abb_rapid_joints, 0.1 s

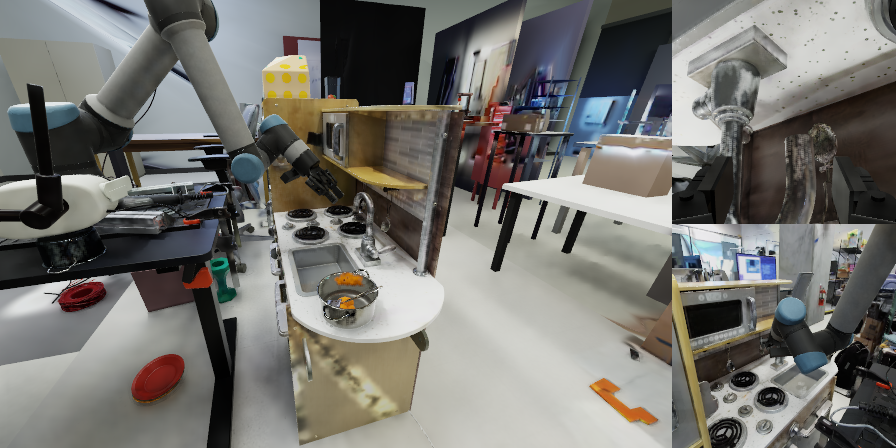R joints -190 -42 113 -204 -108 198, 678 -56 172, 59 -41 -69, 58 82 0, 46. Camera 481 -802 405, 24 89 -39, 97 -26 0
MoveAbsJ [-189.6,-42.3,112.9,-203.8,-108.2,198.4], vmax, fine, tool0;
g_MoveTo 46.2;

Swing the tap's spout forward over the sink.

MoveAbsJ [-189.3,-41.9,112.6,-203.5,-108.4,198.6], vmax, fine, tool0;
g_MoveTo 46.1;
